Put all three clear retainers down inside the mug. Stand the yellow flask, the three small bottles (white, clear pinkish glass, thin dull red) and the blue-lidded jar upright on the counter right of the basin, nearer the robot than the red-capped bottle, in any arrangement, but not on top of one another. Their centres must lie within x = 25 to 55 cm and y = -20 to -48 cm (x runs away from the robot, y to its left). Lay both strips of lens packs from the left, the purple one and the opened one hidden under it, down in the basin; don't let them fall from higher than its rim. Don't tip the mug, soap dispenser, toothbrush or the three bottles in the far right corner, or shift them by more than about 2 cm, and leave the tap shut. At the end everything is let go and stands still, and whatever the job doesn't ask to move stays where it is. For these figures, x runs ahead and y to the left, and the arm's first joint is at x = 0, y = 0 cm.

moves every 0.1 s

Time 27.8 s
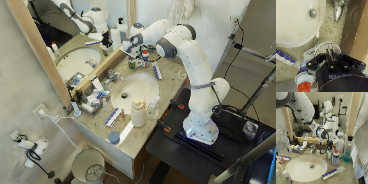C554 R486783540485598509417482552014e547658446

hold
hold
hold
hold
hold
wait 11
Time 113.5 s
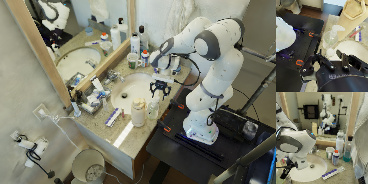C554 R533772434483580443404500529067e580623409

R498518505
R498518505
R498518505
R497517505
R497514505
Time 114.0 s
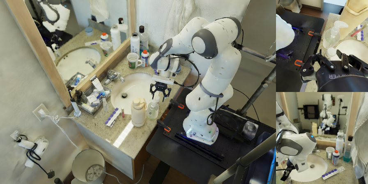C554 R534776433483580443404500529067e579624412

R497511505
R497509506
R497508506
R498507504
R498505502
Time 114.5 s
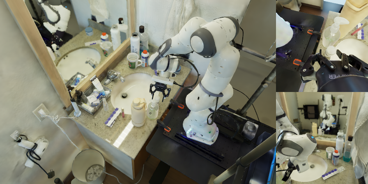C554 R533778435483581444404500529067e578625414

R499503500
hold
hold
hold
hold
hold
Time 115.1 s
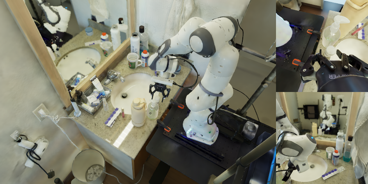C554 R533778435483581444404500529067e577625415

R501499500500500500460
R501499500500500500460
R501499500500500500460
R501499500500500500460
R501499500500500500460
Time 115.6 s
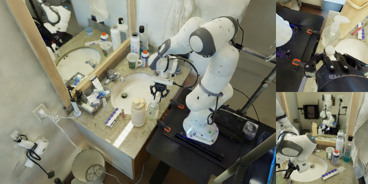C554 R533778435483581444404500529037e577625415

R501499500500500500463
R501499500500500500464
R501499500500500500464
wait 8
R502487501500499500490
R503475502499498500490
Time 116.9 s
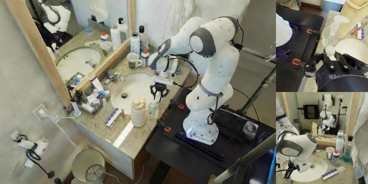C554 R533777435482581444404499529036e578625415

R512472513499490500490
R521473525500483499490
R520481526500485499490
R523488531499483499490
R527493533498480499490
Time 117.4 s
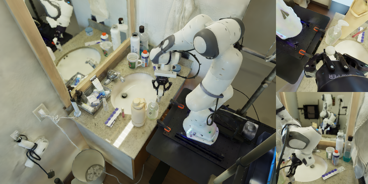C554 R539769443492582444401498511036e581623411

R524497529497482498490
R524500533497481498490
R525502536497479498490
R522502532497482498490
R523502535496481499490
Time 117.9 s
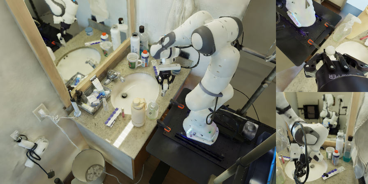C554 R548767454506583444401499488036e580625417

R526502537496479498490
R522503533497482498490
R523503535497481498490
R526503538497479498490
R523503533497482498490
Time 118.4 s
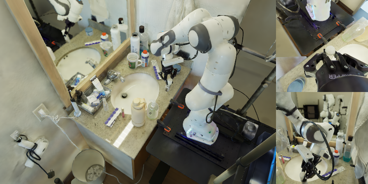C554 R557767465520583447407500464036e579627423

R524503536497481498490
R526503538497479498490
R522503533497482498490
R523504536498481498490
R526505539498479498490
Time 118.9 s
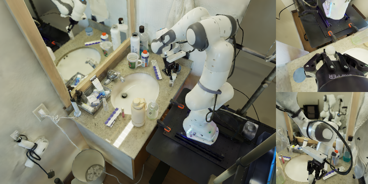C554 R565767477532582453418500443036e578629427

R522505534498482498490
R523506536498481498490
R525507539498479498490
R521507535498482499490
R520512535498482499490
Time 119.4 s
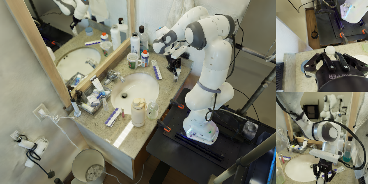C554 R574767488543581461433500426036e578631431

R517516533499483499490
R515519532500484500490
R511518527500487500490
R506520520500491500490
R503520515500495500490
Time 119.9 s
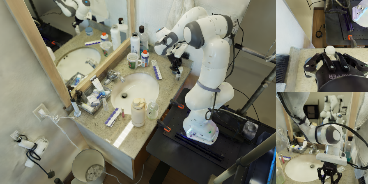C554 R579770494549581467445500417036e577633434

R500521512500497500490
R500520511
R500519511
R500519511
R499518511
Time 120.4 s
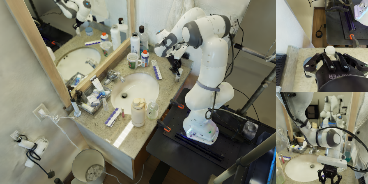C554 R579774495549581467445499416036e576635437

R499518510
R499515510
R500512510
R500510510
R500509510
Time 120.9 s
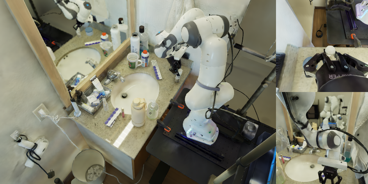C554 R580777495549581468446499416036e576636439

R499508508
R499506505
R498503503
R498501501
R498500499
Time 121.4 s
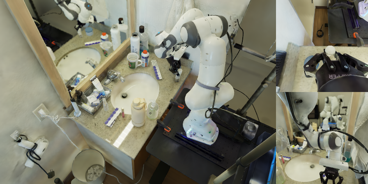C554 R580779498550581469447500415036e575638441

R499500498
R499500498
R499500498
R499500498
R499500498
R500500498
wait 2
R500500498500500500531
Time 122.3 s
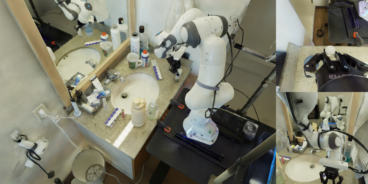C554 R579779498550581469447500415036e576638441

R500500498500500500531
R500500498500500500531
R501499498500500500524
R502499499500500500515
R502499499500500500507
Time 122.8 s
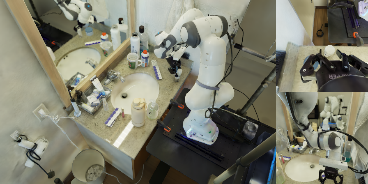C554 R579779497550581469447500415067e576637440

R501499499
R501499500
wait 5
R501486500
R501473500
R496456496500499500500
R492443490499498500500
R479452479498496500500
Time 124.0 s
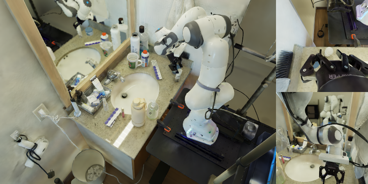C554 R579769498551581471447502415067e577634435

R467467470498495501500
R459483463497494501500
R469493469497496501500
R470496469497497500500
R469497470497497500500
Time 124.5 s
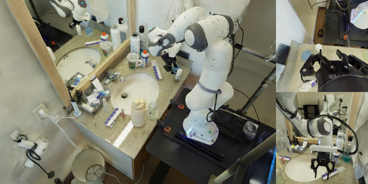C554 R567763490552581475454502411067e576630427

R463496468498497500500
R471495474
R469494472498498500495
R467493471498498500495
R462493468498497500500
